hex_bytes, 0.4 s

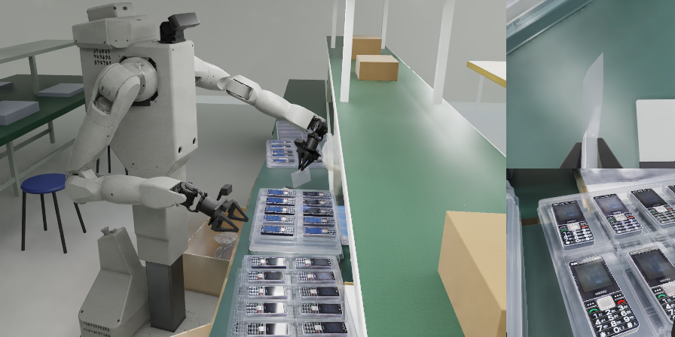R -43 749 1515, 87 37 -32, -33 -2 -94, 89. L 220 788 2168, -41 78 -48, -74 2 67, 9. Camera 920, 0 34 94, 100 0 0

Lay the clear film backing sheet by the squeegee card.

80080080080080080000255BA42B2A7F77FE7FBFFF
